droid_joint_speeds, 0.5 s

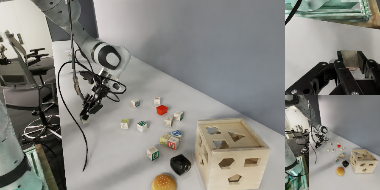R joints 10 10 5 -132 10 99 12, 295 128 47, -70 1 -71, 1 100 0, 30. Camera 113 -591 471, 52 73 -44, 80 -60 -6

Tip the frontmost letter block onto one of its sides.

[0.00, -0.06, -0.01, -0.06, 0.02, 0.07, 0.02, 1.00]
